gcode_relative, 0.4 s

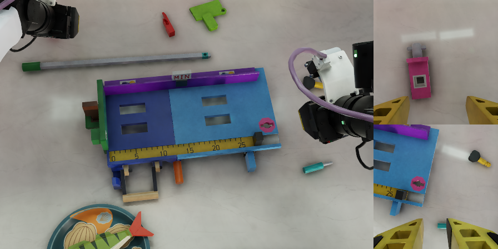R 324 -248 178, 46 17 -87, 34 -94 0, 20. L 589 225 60, 51 -9 -86, -13 -99 3, 51. Camera 3 2 859, 40 -5 -91, -3 -100 4

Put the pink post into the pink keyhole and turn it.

T1 G91 G1 X0.0 Y0.0 Z0.0 A0.0 B0.0 C0.0 S19.9
T2 G91 G1 X4.5 Y6.7 Z-2.2 A0.1 B-0.5 C2.2 S52.1
